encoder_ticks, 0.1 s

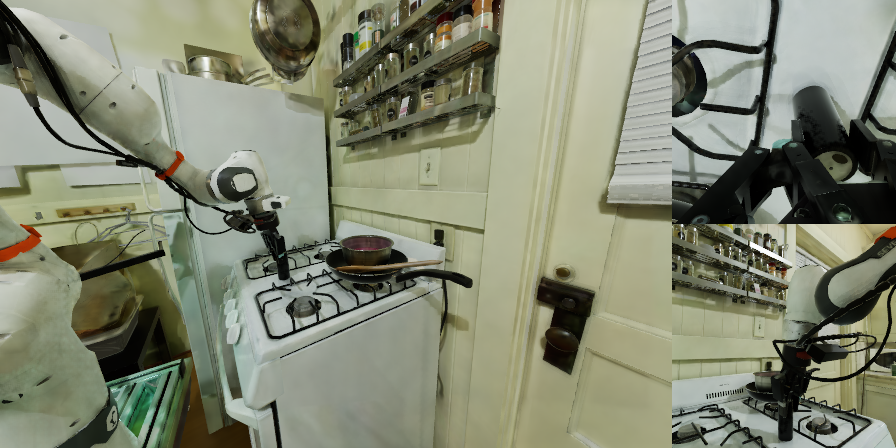R joints 18 -15 19 -143 0 139 22, 394 285 75, 18 4 -98, -25 97 -1, 39. Camera 304 -420 327, 39 90 -21, 91 -41 -5
2256,1882,2265,418,2047,3630,2300,39

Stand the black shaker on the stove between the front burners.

2259,1888,2262,424,2054,3619,2290,6
